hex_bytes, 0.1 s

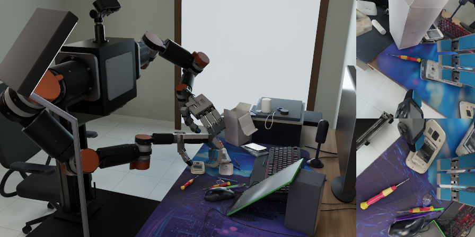R 89 720 1396, 7 96 -27, -98 12 18, 44, tips -99 -61 139, -105 -119 139, -78 -135 136, -52 -152 133. L 130 663 1622, 37 90 24, 76 -14 -64, 57, tips -101 59 139, -109 131 141, -82 147 140, -51 156 134. Camera 754, 0 34 94, 100 0 0

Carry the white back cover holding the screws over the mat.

84C7BE81182B7D480F9527FF80F8087DE7CF80E7E07CE80F7E27CD8108008008008008008009918008008008008008008008008007FA80C805
